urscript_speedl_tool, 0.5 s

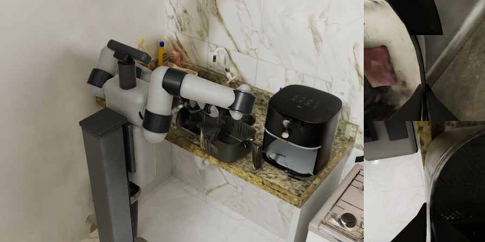R 119 1092 1452, 0 100 -1, 74 0 67, 3. L 75 1219 1685, 9 99 7, -16 8 -98, 4. Camera 1337, 0 56 83, 100 0 0

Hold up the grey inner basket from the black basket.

speedl(in_tool([0.007, 0.000, -0.005, -0.01, 0.00, 0.04]), a=5) # right
rq_move(137) # right
speedl(in_tool([-0.040, -0.017, -0.001, -0.03, 0.03, 0.34]), a=5) # left
rq_move(255) # left
